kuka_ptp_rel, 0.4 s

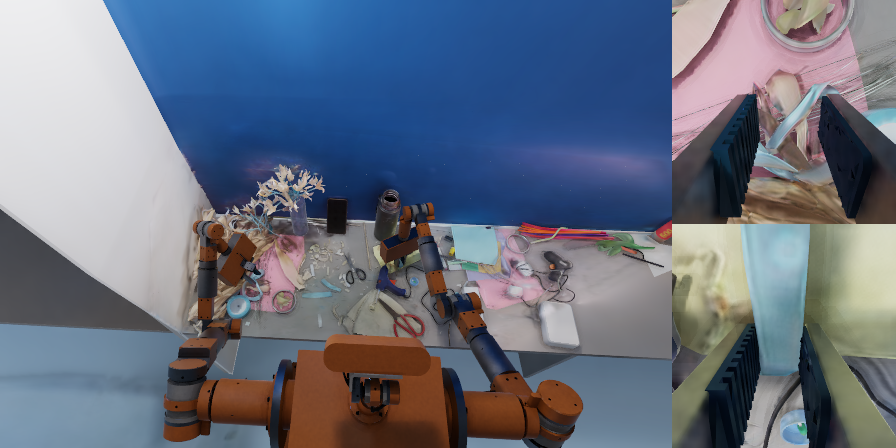R joints 153 -101 -95 -39 -3 108 -16, 560 -158 30, -9 -6 -99, 47 -88 1, 18. L joints -118 -81 90 -103 -44 133 82, 441 371 100, -12 -40 -91, -96 29 0, 29. Camera -91 47 1273, 55 3 -84, 5 -100 -1

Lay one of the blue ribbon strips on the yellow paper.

R: PTP_REL {A1 -0.03, A2 0.03, A3 0.12, A4 0.79, A5 -0.09, A6 -0.98, A7 0.41}
R: GRIP(30.0)
L: GRIP(28.6)
